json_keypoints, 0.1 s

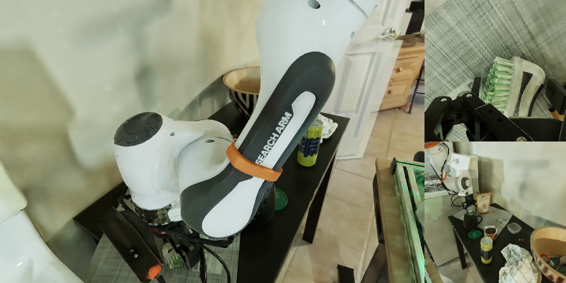R 537 292 19, 3 -14 -99, 93 -37 8, 77. Camera 297 578 537, 37 -75 -55, -91 -42 -4
{"arm": {"points": [533.9, 307.9, 138.0, 492.5, 309.7, 15.4, 582.3, 273.6, 23.0]}}

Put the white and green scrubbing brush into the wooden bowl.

{"arm": {"points": [532.3, 307.6, 138.0, 510.1, 302.0, 17.0, 561.5, 280.8, 21.3]}}
